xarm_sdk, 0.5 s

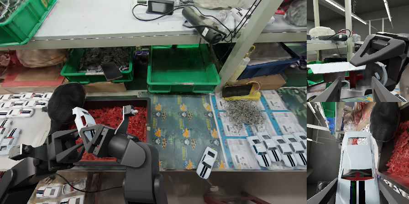R 593 -89 291, 38 90 -20, 15 -27 -95, 51. L 586 -67 287, 42 -85 33, -89 -45 -2, 40. Camera 484 -276 634, 52 3 -85, 0 -100 -4
right.set_servo_cartesian([592.9, -88.6, 291.1, -101.7, -13.7, -20.2])
right.set_gripper_position(434)
left.set_servo_cartesian([586.2, -66.8, 286.7, -3.0, -70.6, 119.5])
left.set_gripper_position(341)

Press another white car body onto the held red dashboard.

right.set_servo_cartesian([592.9, -88.5, 291.1, -101.7, -13.7, -20.1])
right.set_gripper_position(320)
left.set_servo_cartesian([582.2, -62.9, 285.4, -1.9, -70.4, 118.9])
left.set_gripper_position(355)
